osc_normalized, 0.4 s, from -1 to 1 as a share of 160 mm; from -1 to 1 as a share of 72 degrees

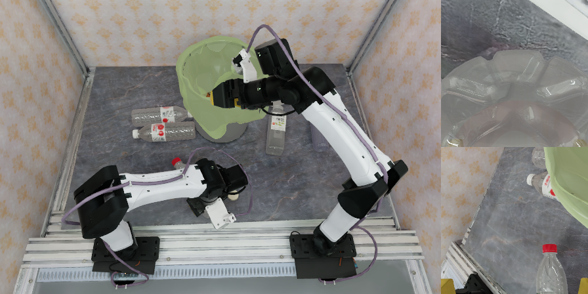R 306 15 353, 25 76 -60, 42 -64 -64, 61. L 128 59 71, 12 7 -99, -56 83 -1, 53. Camera -151 37 947, 48 -3 -88, -2 -100 2

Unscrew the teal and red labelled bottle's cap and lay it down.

[0.000, 0.016, 0.019, 0.018, -0.009, -0.002, -0.34, 0.284, 0.122, 0.291, -0.086, 0.066, 0.602, 0.73]
